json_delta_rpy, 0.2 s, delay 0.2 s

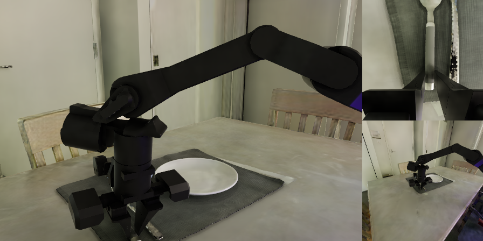R 456 236 18, 15 -5 -99, -30 -95 0, 11. Camera 99 504 320, 65 -72 -24, -74 -67 0

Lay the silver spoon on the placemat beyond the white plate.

{"arm": {"position": {"x": -0.6, "y": 0.1, "z": 10.7}, "rotation": {"roll": 0.0, "pitch": -0.4, "yaw": 3.0}, "grip": 0.00}}
